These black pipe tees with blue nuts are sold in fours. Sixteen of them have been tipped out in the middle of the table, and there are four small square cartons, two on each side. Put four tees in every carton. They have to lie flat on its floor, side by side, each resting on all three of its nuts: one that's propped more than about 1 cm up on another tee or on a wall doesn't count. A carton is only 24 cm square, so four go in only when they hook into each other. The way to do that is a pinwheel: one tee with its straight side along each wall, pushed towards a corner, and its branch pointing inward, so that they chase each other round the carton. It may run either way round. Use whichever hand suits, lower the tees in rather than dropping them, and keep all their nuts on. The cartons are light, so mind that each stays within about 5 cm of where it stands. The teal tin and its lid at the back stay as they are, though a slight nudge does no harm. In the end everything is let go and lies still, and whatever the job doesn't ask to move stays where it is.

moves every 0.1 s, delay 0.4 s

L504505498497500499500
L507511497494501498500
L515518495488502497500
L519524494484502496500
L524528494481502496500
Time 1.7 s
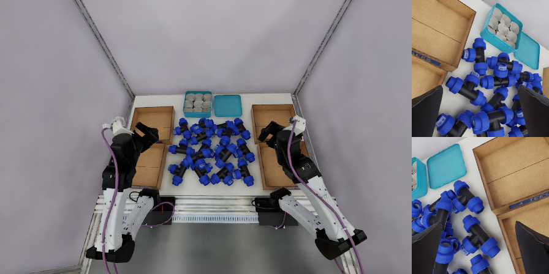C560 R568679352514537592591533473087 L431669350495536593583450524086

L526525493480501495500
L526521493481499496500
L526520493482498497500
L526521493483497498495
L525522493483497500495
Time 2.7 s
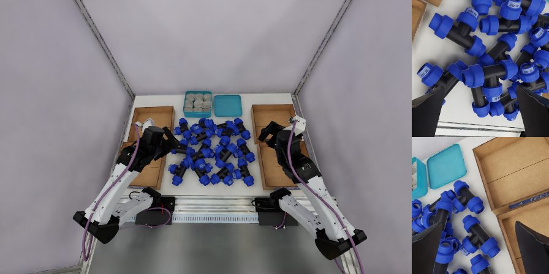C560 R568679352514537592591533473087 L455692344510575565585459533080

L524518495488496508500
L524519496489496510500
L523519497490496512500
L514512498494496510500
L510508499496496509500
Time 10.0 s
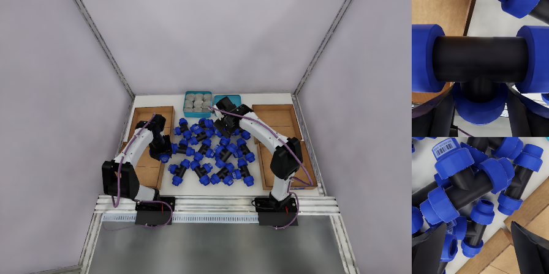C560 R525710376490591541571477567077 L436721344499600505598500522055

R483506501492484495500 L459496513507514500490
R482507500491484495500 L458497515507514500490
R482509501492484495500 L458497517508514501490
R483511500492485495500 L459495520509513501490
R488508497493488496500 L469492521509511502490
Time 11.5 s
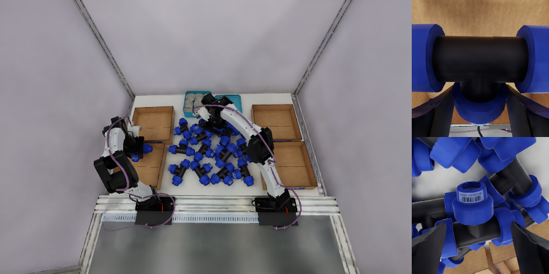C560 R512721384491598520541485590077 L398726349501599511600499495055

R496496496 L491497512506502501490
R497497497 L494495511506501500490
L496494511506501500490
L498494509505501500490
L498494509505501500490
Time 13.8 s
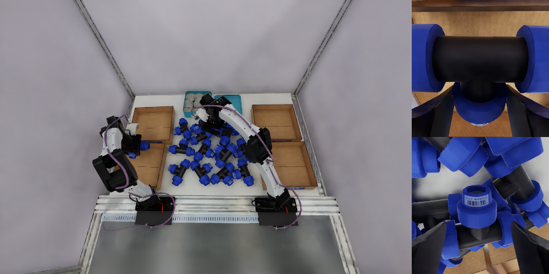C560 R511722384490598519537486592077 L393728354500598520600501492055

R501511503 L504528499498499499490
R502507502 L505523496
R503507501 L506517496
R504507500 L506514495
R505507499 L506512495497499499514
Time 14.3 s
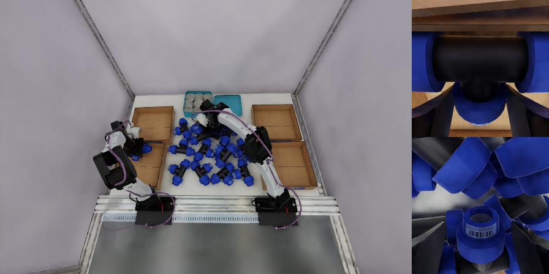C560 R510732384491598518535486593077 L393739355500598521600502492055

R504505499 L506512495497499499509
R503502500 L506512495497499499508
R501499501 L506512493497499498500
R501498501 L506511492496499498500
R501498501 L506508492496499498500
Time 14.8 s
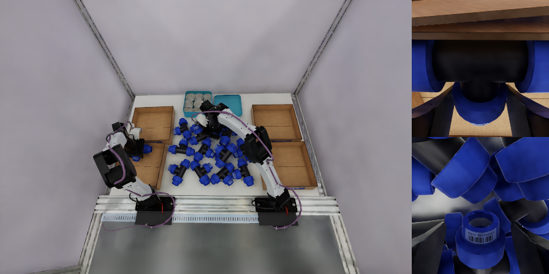C560 R510734384491598517535487593077 L392740356499598522600502492064

R501498501501500500460 L505499494497499499500
R501498500500500500460 L504490493497500499500
R501498500500500501460 L504478492497500499500
R502498499500501500460 L504466492497500499500
R503491497498500499460 L502453495
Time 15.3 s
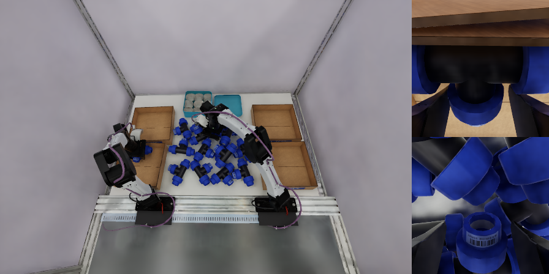C560 R510734384491598517534487593066 L393743355500598520600501494063

R504484496497500498460 L500444498
R503473498497500498490 L505444500501499501500
R500464502 L511448499501497501500
R499460505500501500490 L525462496500494501506
R502460502 L534473495501492501506
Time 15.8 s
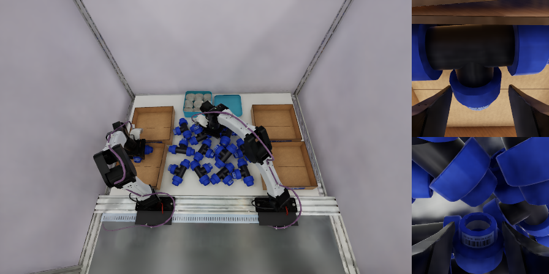C560 R510734384492598518534486593055 L395737353502599517600499494063

R513463500499504499490 L540481494501489502511
R522466499500507499490 L541486494501487502507
R535474496499511498490 L540490491500485501505
R540472500501514500490 L539492491500484501500
R542470504504517502490 L537492491501484501500
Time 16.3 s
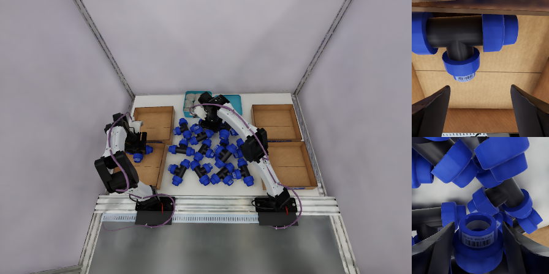C560 R508719388489597522535484592055 L402723356501598520600500496069

R544469505507518503490 L537492492502484501500
R544473508509519503490 L537491493502484501500
R543480510510519502490 L537492494503483500500
R541487512510519502490 L536492494503483500500
R541492513510519501490 L536492494504483500500
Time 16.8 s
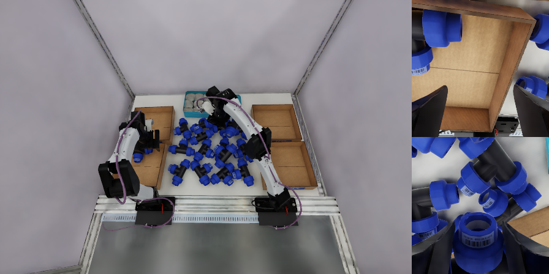C560 R522714388494598518548487587055 L422721355500598522600498508075

R542493513510519501490 L535491496505483500500
R542491513510519501490 L535491497505483500500
R543489513511519501490 L534491499505482499500
R543488513511519500490 L534491501506482499500
R544489512510519500490 L535490503507482498500
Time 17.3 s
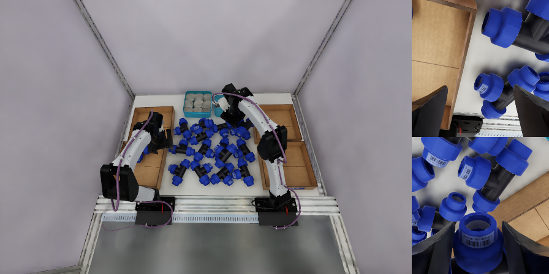C560 R539715388498598521565485574055 L440720353500597524598494520075

R544490512510519499490 L536489506508483498500
R544492512509519499490 L538488509508483497500
R545492511509519499490 L538487512509483496500
R545491511509519498490 L539486514510483495500
R545491510509519498490 L540486514510484494500
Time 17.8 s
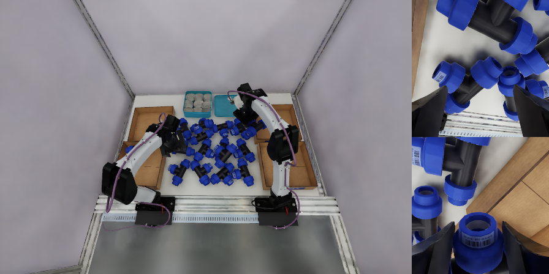C560 R555716390503597524579483560055 L455720350501597526594491532075

R545490510510519498490 L541485514510484494500
R545491510510519498490 L542485515510484493500
R546491510509519497490 L542485514510484492500
R546491511509519497490 L542486514510484492500
R546492511509519496490 L542485514510484491500
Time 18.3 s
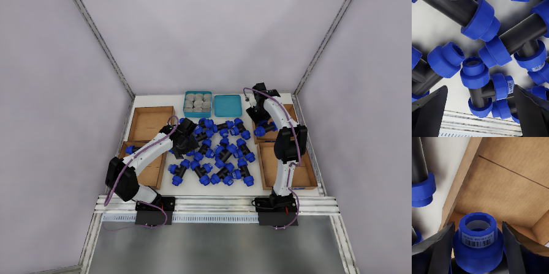C560 R572720392509596525590481540055 L472719348503596529588484544075

R544494511508518496490 L541485515509485491500
R532495509507513496490 L529485516508488493500
R527500509506511497490 L525486516508489493500
R522504509505510497490 L521487514508490494500
R521506509505509497490 L521488513508491494500
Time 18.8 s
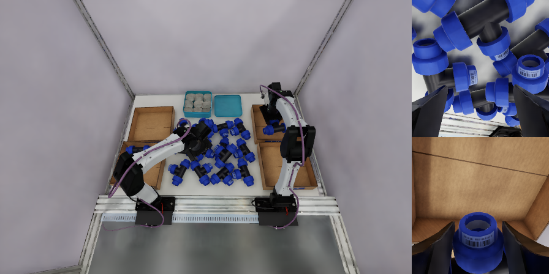C560 R590721393516595527596479517055 L491718348508594534579473556075

R520507509504509497490 L521488512507493495500
R517506508503508497490 L515488513507494496500
R514507507502506497490 L512488514507495497500
R510509505502505497490 L510488513506495498500
R510510505501505497490 L510489512506496498500
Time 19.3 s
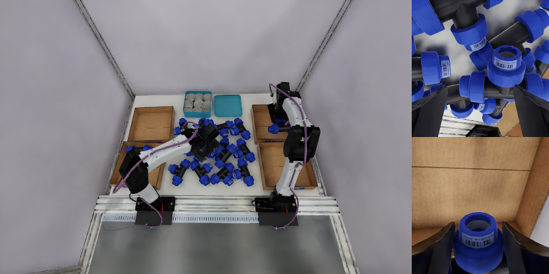C560 R597721394519594529597478507055 L499718348511593536572467562075

R510511504501505497490 L510490512506496498500
R511510505501505497490 L509491511506496498500
R511509504501505497490 L508490511506496498500
R509508504501504497490 L506490511506497499500
R508506504501504497490 L504489512506498499500
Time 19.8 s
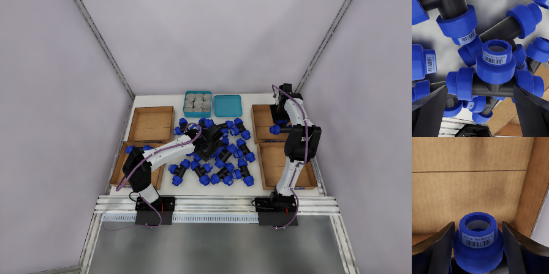C560 R600724394520594528598478502055 L503718348513592537568465565075

R507504505501503497490 L502488512506498500500
R506503505501503497490 L501488512506498500500
R506503505501503497490 L501488512506498500500
R506503505501503497490 L501488512506498500500
R506502504501502497490 L500490510505499500500
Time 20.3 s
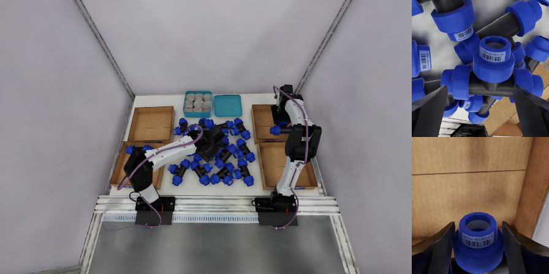C560 R602726394521594528598478501055 L505719348513592537566464566075

R504500504501502498490 L499494507504499501500
R503498503 L498498503
R501497502
R500497502
R500497502
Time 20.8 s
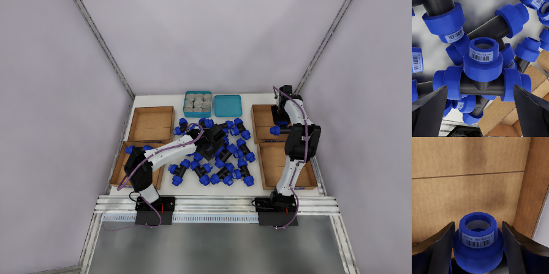C560 R603727395523593527597476499055 L506716350513590542565460565075

R500497502
R500497502
R499497502
R500497502
R500498501
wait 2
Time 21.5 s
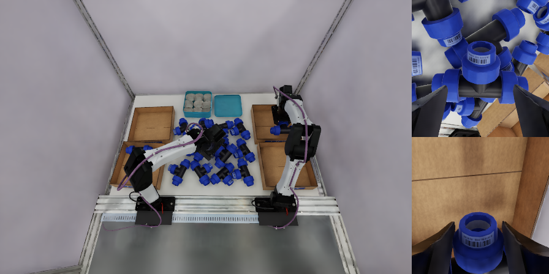C560 R603727395524593527597475498055 L505716351512589543565460565075

hold
R501504503501500500490 L504504504501502498500
R503508508 L507508509503504497500
R503518508 L511522512503504498500
R502527507502500500490 L513536512502504499500
R501532502 L509544510
R499535495 L506543508
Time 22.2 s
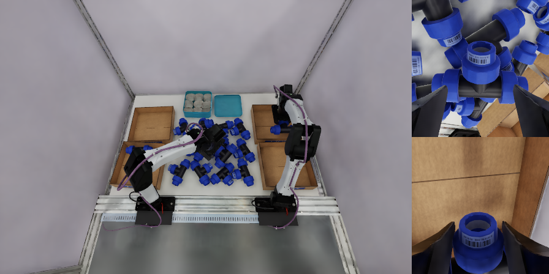C560 R604727396525593528597475497055 L506715352514589544565458564075

R499533492499500500490 L504530507499501500500
R499526494 L503521506
R499519496 L500515504
R499519495500499500490 L498513502
R499515494 L496512501
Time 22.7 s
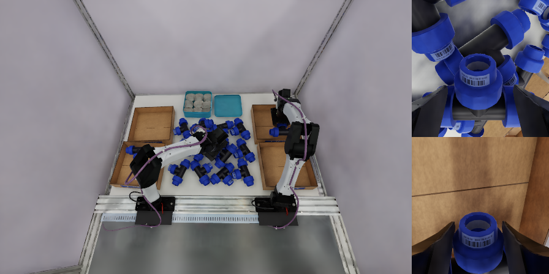C560 R604737395525593528597475497055 L510726354514588545567458561075

R499511495 L495512500
R499508496 L495512500
R499509494 L494512499
R499509493 L495511499498500502460
R499509493 L498506499499500501460
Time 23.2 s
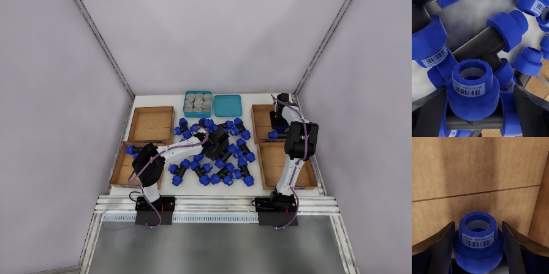C560 R604741395525592529597475496055 L512727356516588546566456561075

R499507493 L501502499499500500460
R499503497 L501501499500500500460
L501501499500500500460
L501501499500500500460
R500500500500500500514
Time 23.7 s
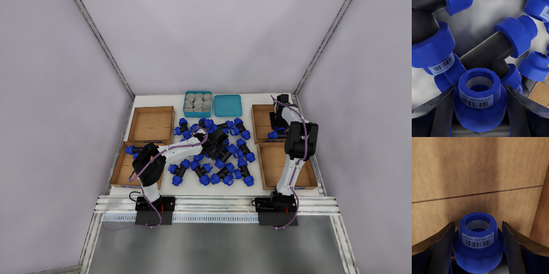C560 R604743394525593529597475496055 L510730356514588545567458562055

R499500500500500500509
R499500500500500500508
R498501499
R497501500
R497501500
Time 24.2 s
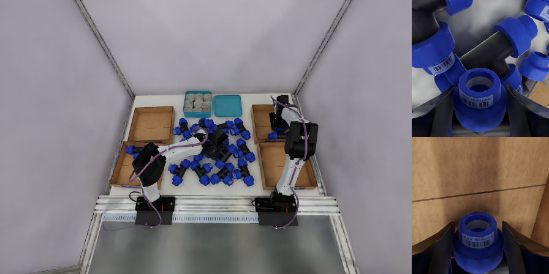C560 R605743394526592528596474497064 L510730356514588545567458562055

R496496498499500502500 L499494498499500501490
R494491496498500502500 L497488497
R492481495 L496476497498500502490
R490470494497500501500 L496464496
R491458496 L493453500498502502490
R490447500 L490446506500503501490
R491442501 L477455511500505503490
R492439499 L464464516500507505490
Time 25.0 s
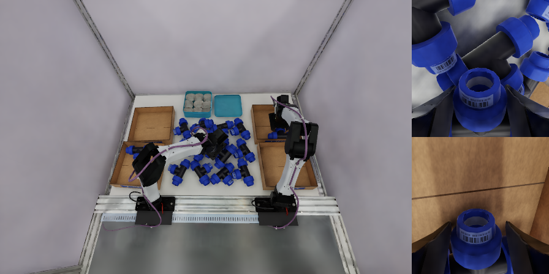C560 R604742392525594525597475498064 L509729355512590543568462562055

R485445495501496501506 L455471518499508507490
R476454489500492501506 L453471518500510506490
R465468482497487502512 L456469517500512505490
R458476480496484502508 L458467517501513505490
R456483479495482502505 L458468516501514505490
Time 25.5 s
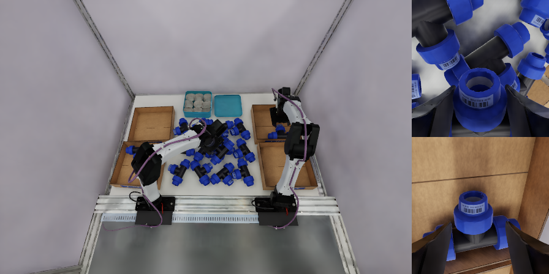C560 R603729395525593526597475498064 L503722359508592539572468561055

R457489475493481502500 L458469517501514505490
R459492473492481502500 L458470517500514504490
R460493473492481502500 L458471517500514503490
R460492473493481501500 L458472517500514503490
R459491474493481501500 L458475516499515504490
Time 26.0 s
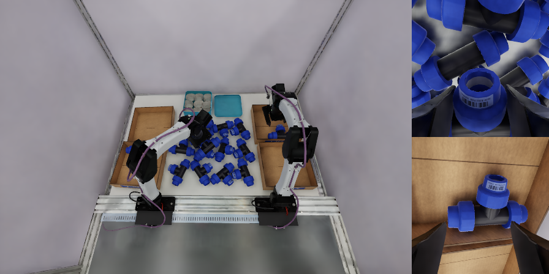C560 R589721390518595526596477515076 L484722367500594534582480554055

R459491473493481501500 L458477516498515504490
R460492473493481501500 L458480516498515504490
R462493472492481501500 L458484516497515504490
R462493472492481501500 L457487514496515504490
R462492472492481500500 L458486514496515504490
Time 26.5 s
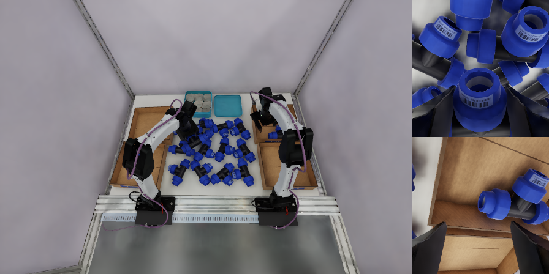C560 R576722384512597522591480535076 L470719374499595531588486546055

R462492471492481500500 L458485515496515503490
R462492471492481500500 L458484515496515503490
R463492471492482500500 L457485514496515502490
R464492472492482500500 L457486513496515502490
R464492473492482500500 L457486512496515501490
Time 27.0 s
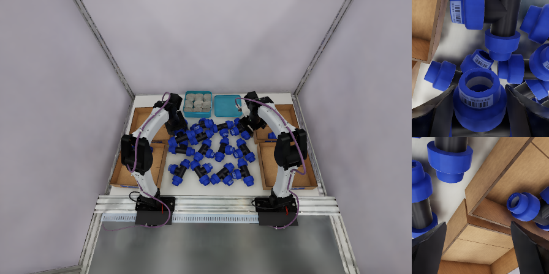C560 R561722378508598517581484556076 L453719382497597526594494534055

R463492475492482500500 L458486512496515501490
R462492477492482500500 L458487513496515500490
R461495478492482499500 L459490513497515500490
R464500477491483498500 L461492512498514500490
R475501481492487498500 L472491506498511500490
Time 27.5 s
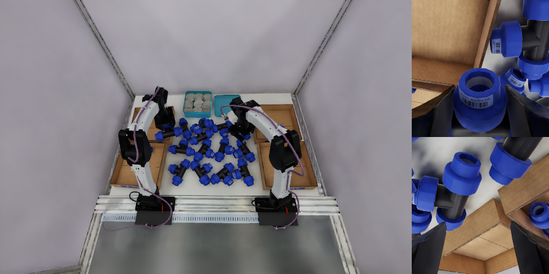C560 R545721369505599510565489575076 L435720391497598521598499521055

R480501483492489498500 L478492504499510499490
R483500486494490499500 L484493503500509499490
R482500488494490499500 L485494504501507498490
R482501487495490499500 L485494505501506499490
R486500489495492499500 L488491506502504499490
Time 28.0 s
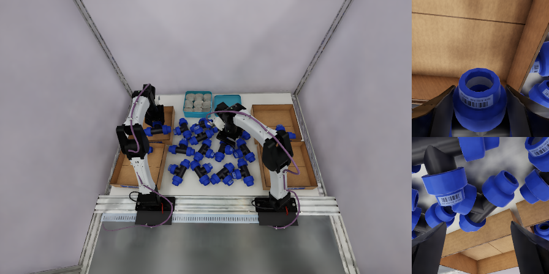C560 R532721364503600506551493586076 L422723397497598517600501510055

R489500490495494499500 L490490506503503499490
R491499492496495499500 L493489504503503499490
R491500492496495499500 L493490504503502499490
R491500491496495499500 L493492504503502499490
R490501491496494499500 L493494503
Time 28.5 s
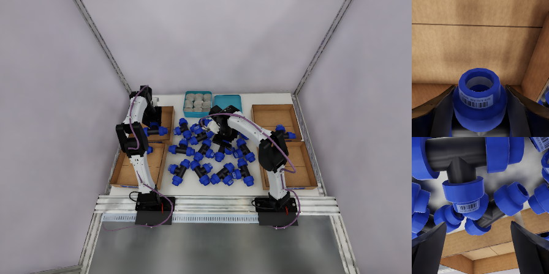C560 R527723361503600503543496590076 L417727398499599514600501503055

R491500491496495499500 L493494503
R493499492496496499500 L494493501
R495498493497497499500 L496492499
R496497494497497499500 L497492498
R497497494497497499500 L498492497
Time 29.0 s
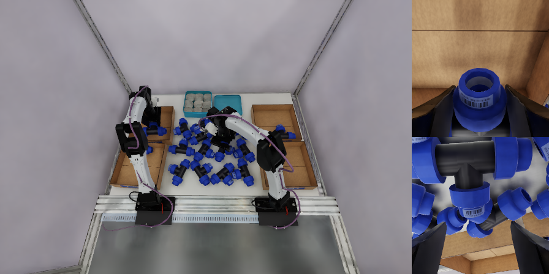C560 R524724361503600502540497592076 L415728399499599515600501501055

R497497494497497499500 L498492497
R498497495497498499500 L498492497
R498498495497498499500 L498492497
R499499495 L499492497
R501500497 L500492497
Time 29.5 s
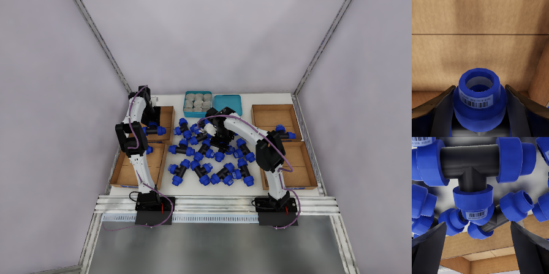C560 R523724360503600502539497592076 L415729400499599516600501500055

L501493498
L501493499
L501493500
L500493501
L500493502
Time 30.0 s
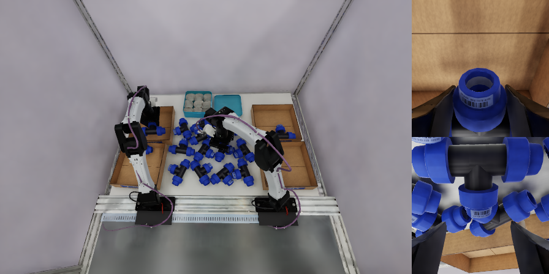C560 R523723359505600499536500593076 L414729399500599516600500500055

L500493502
L500493503
L500494503
L500495502
L500496502
L500498502
